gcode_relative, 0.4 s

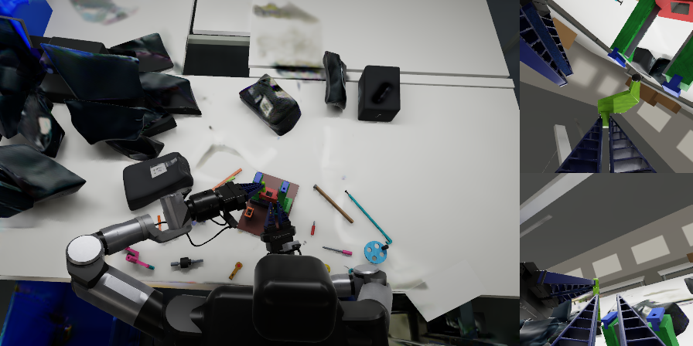R 356 -8 288, 85 16 50, 34 -89 -30, 24. L 411 41 308, 41 -88 -24, 69 47 -56, 10. Camera 55 48 1298, 38 0 -93, 4 -100 2

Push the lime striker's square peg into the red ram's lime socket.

T1 G91 G1 X26.8 Y-1.8 Z30.6 A-11.7 B-7.1 C-5.1 S23.2
T2 G91 G1 X12.4 Y-27.4 Z53.6 A-7.5 B-7.4 C-8.4 S0.0
